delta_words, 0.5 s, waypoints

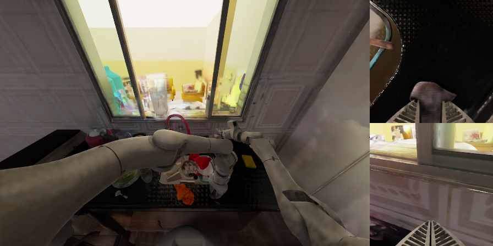R 276 533 707, -34 43 84, 92 0 38, 0. L 183 728 300, -1 100 -1, 60 0 -80, 26. Base. Camera 743, 0 55 84, 100 0 0

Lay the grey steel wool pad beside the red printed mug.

R tipaway 0 L left 2 up 28 near 2 tipaway 1 tipright 1 close 3
